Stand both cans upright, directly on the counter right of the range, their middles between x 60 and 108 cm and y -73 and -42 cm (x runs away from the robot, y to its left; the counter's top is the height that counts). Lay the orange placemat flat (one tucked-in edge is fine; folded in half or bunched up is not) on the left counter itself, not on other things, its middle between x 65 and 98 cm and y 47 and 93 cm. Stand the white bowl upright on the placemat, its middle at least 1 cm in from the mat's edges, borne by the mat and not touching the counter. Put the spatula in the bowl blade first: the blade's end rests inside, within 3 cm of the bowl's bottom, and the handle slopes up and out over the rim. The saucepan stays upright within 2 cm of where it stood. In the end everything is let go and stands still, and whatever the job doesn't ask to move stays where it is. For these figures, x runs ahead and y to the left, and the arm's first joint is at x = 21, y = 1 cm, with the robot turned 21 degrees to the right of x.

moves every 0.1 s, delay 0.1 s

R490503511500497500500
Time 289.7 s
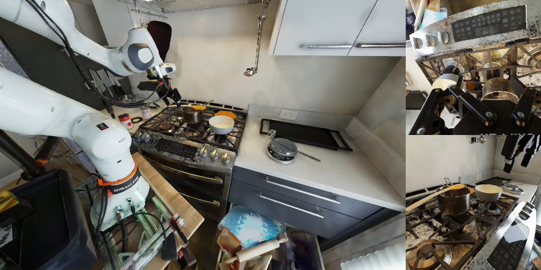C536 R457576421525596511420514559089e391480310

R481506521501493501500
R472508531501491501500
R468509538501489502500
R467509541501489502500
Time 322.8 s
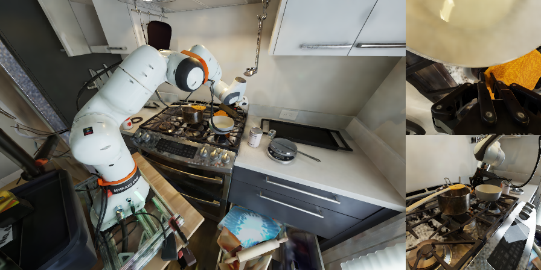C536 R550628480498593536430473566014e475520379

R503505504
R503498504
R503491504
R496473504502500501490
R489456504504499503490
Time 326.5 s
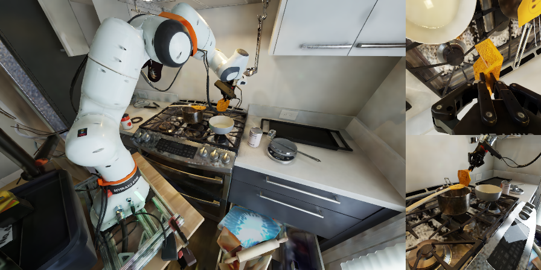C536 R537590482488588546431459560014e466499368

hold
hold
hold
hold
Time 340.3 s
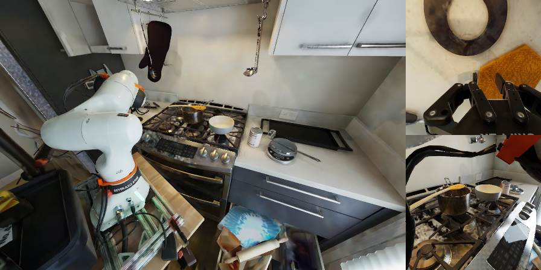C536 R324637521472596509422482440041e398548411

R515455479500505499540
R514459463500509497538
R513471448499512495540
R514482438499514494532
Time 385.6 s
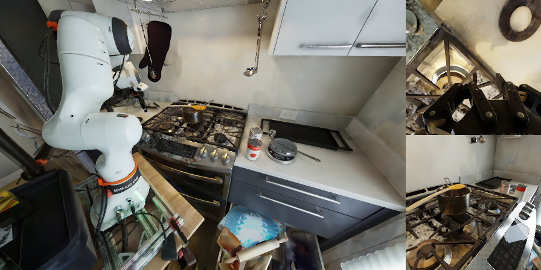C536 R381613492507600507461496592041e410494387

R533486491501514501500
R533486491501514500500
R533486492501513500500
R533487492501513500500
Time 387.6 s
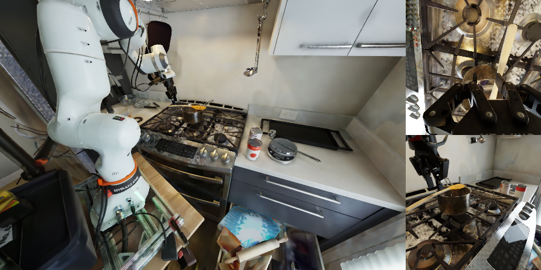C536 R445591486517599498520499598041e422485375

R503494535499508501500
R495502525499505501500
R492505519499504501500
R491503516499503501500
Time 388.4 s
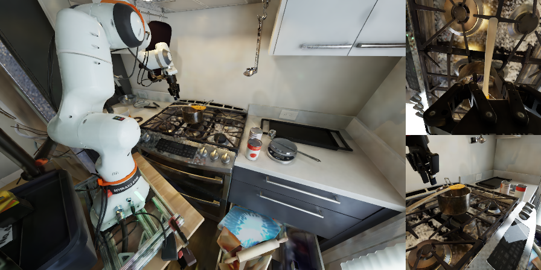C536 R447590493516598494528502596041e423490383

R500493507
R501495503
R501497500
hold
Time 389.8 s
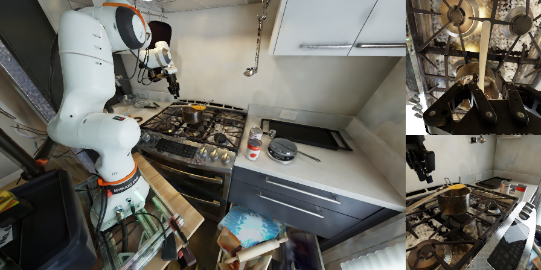C536 R446589496516599495529501596041e424491384

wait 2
R500512500
R502525500
R504536501
R506544503
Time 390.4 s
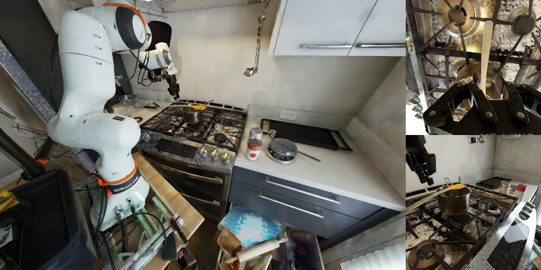C536 R446592495516599494528501596041e424492385

R507544504
R508542505
R508535506
R507528506
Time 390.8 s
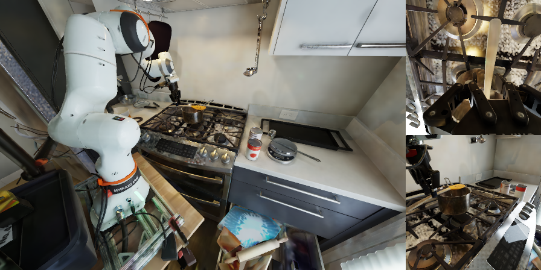C536 R447604494515599494528502596041e425494387

R506518506
R505510506
R505504506
R505502506
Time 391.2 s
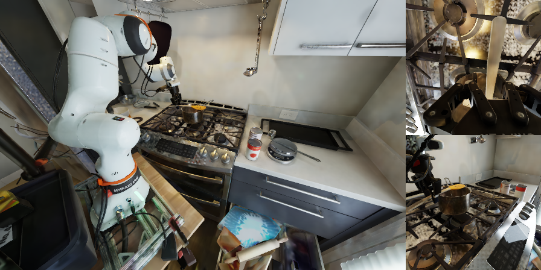C536 R448609494514599494528502596041e425496389

R505502506
R504503505
R504502504501501498460
R503502503501500499460
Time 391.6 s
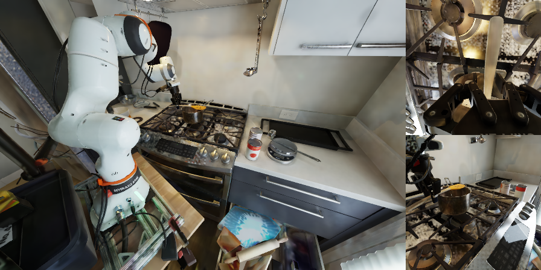C536 R448609495515599495528501596039e425496389

R502501502500500499462
R501499501500500499472
R500498501500500500482
R499498501500500500485
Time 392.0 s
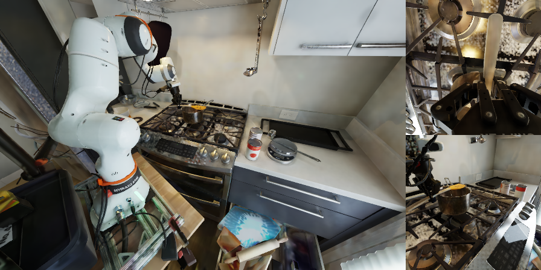C536 R449610495516599495529500596016e425496389

R499489501500500500485
R499481501500500500485
R499460500
R499441498
R499448494
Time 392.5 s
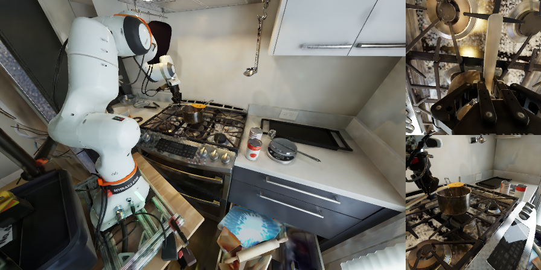C536 R449605497516599497529498596016e425496389

R498463493
R497482491497499501490
R496495491497499502490
R497499492497499502490
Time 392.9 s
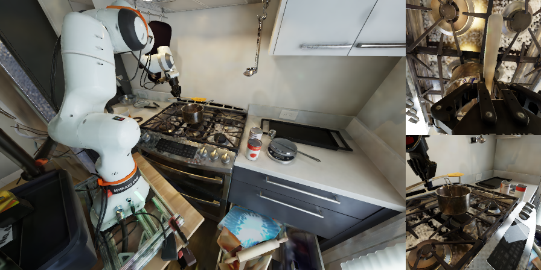C536 R450594497517598498530497595016e425493385

R497499493497499502490
R497498494498499502490
R497498497
R497497498
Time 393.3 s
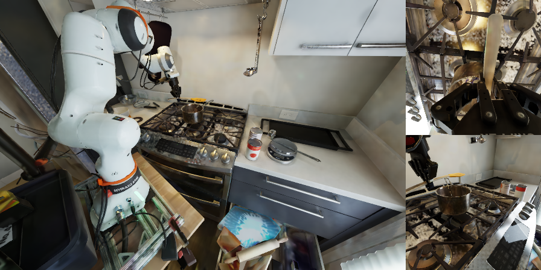C536 R450595496517598496530499596016e424493385

R498497499
R499497499
R500497500
hold
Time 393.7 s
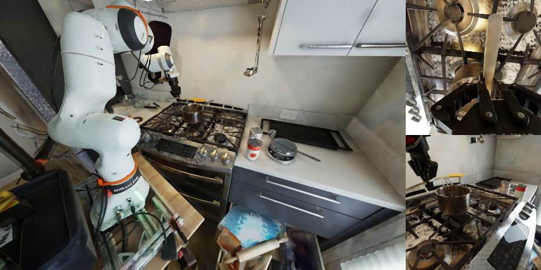C536 R449594496516599495529500596016e424492385

hold
hold
hold
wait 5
R488499492500492501490
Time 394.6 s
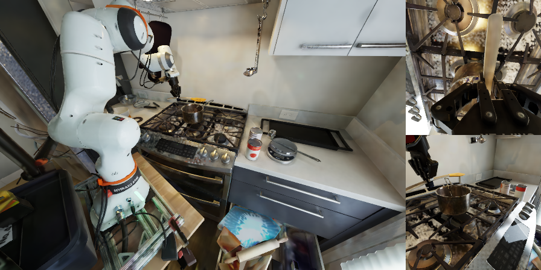C536 R449594495516599495529500596016e424492385

R478496483500484503490
R467495478501478504490
R461493477502475504490
R459494478503474504490
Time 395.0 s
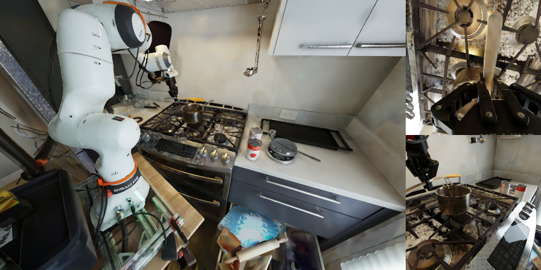C536 R443593493513599496514502599016e424490382

R458496480502474505490
R458499483502474505490
R458501487502474505490
R458502490502474504490
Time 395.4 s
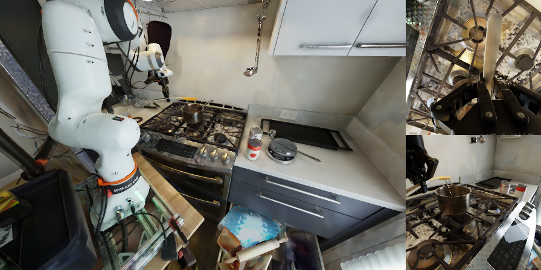C536 R429592487508600498487503599016e421485376

R458503492502475504490
R458503494501475504490
R458503496501475504490
R458503498501475504490
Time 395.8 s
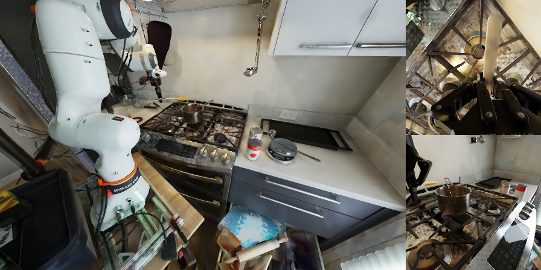C536 R416592485504600498461503592016e419484374

R457503499501475504490
R457504499500475504490
R456505500499475503490
R456507501499476503490
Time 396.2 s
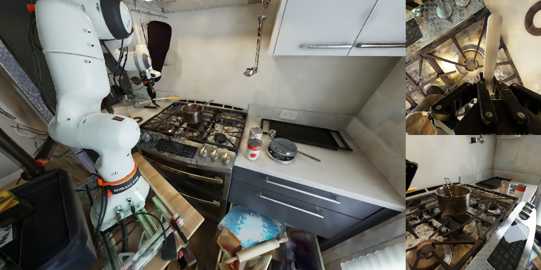C536 R402592484499600498438501578016e418484374

R455508501498476503490
R455508503497476503490
R455507505496475503490
R455507507496475503490
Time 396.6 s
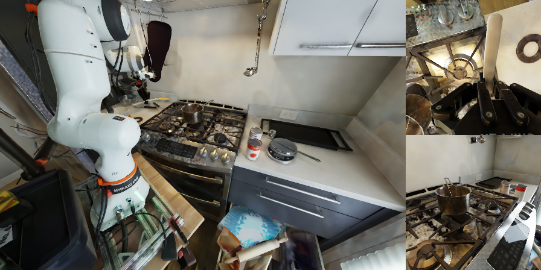C536 R388594481497600495420501560016e416485375

R455507508496475502490
R456508508496476502490
R456508509496476501490
R457509510496475500490
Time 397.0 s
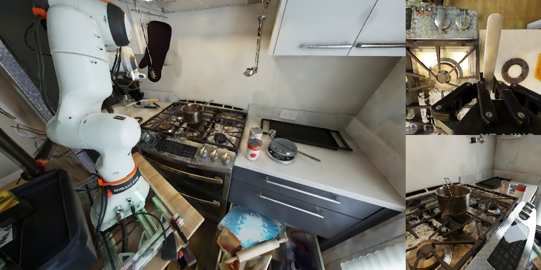C536 R374595480495599490407500537016e413488380

R458509511496475499490
R458510512496475499490
R458511512496475498490
R458511513497475498490
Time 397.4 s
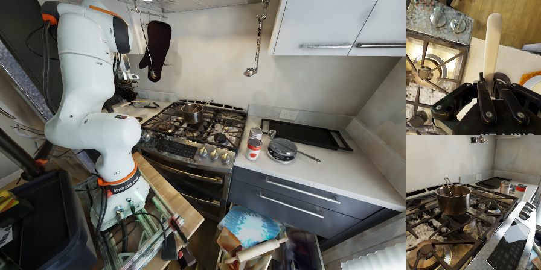C536 R360596479498599484401499512016e410493385

R457512513497475498490
R457512513497475498490
R456512513497475497490
R456512514497476497490
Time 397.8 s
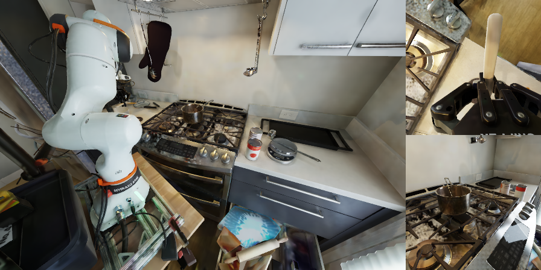C536 R347597478503598479401499485016e404500392

R456513514497476497490
R458519516498478497490
R459525518498479497490
R468535521499485497490
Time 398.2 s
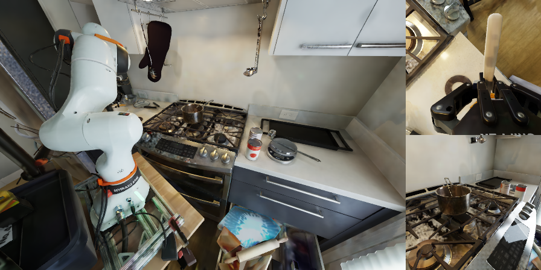C536 R334599478510597477408499460016e396510397

R476540522500490497490
R486537521501495498490
R493534521502498498490
R497528519502499497490
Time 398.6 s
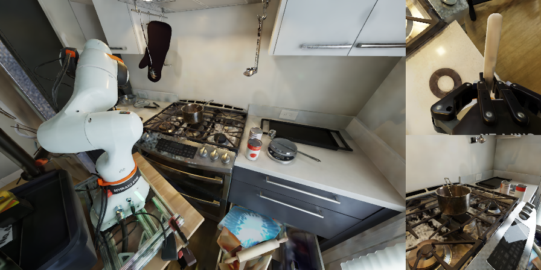C536 R326608480512596475413498450016e388523401

R499524518503499497490
R498521515503500496490
R498519513504500496490
R499515512504500496490
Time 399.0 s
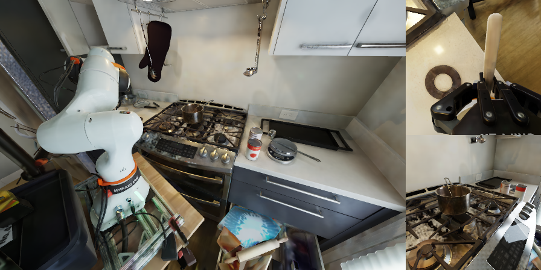C536 R325613483511596474413497450016e386529403

R500515510504499496490
R501515510504499496490
R502516509504499496490
R502517510504500496490
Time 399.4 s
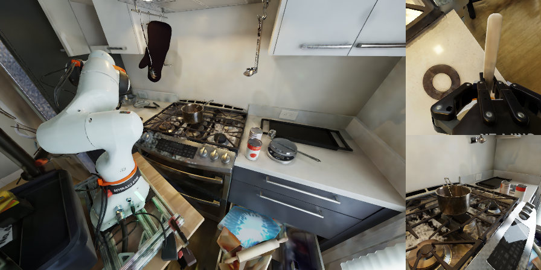C536 R324616483511596474414496450016e385532404

R501515510504500496490
R500513510505500496490
R500511510505500496490
R500509510505500496490
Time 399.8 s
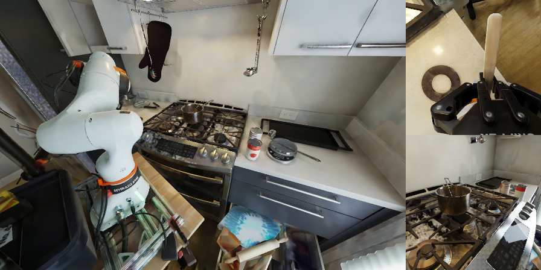C536 R325618483511596473413496450016e385533404

R500508510505500496490
R500508511505500496490
R499508509504500497490
R498507506503500498490
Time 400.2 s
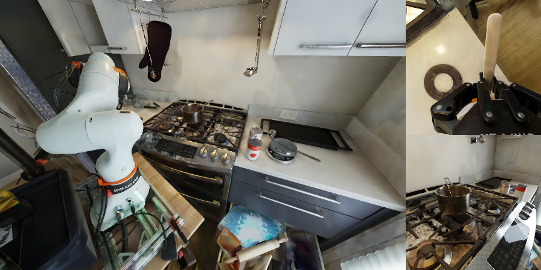C536 R325619484514596476414500449016e384534404

R498504504
R500501502
hold
R501498500
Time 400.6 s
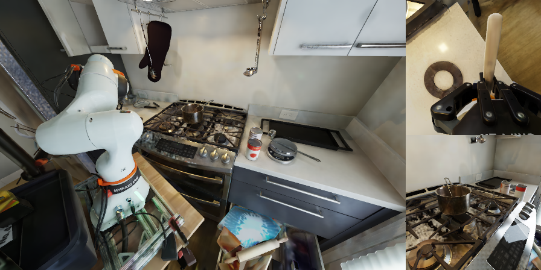C536 R325620486515596478414502449016e382535403

hold
hold
hold
hold
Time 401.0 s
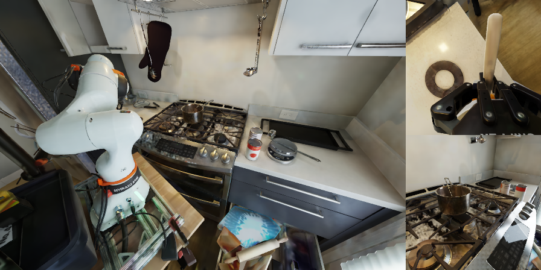C536 R325620486515596478414502449016e382536403

hold
hold
hold
hold
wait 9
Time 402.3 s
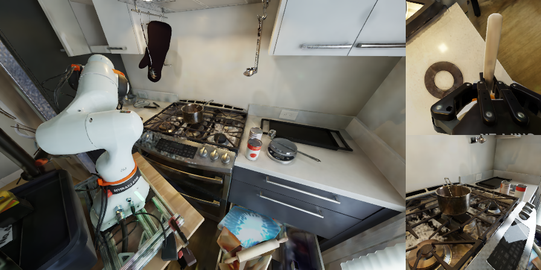C536 R325620486515596478414502449016e382535403

hold
hold
hold
hold
hold
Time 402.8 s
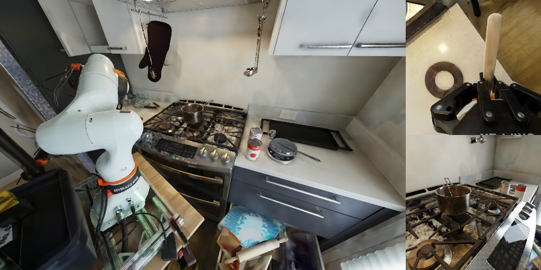C536 R325620485515596478414502449016e383535403

hold
R500501501500500501525
R500501501500500501525
R500500501500500501524
R499500500500500501516
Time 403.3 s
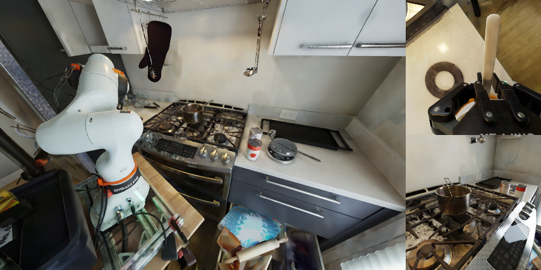C536 R325620486515596478414502450029e383535403

R499500500500500500507
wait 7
R499485500
R500470500
R502449498500500500519
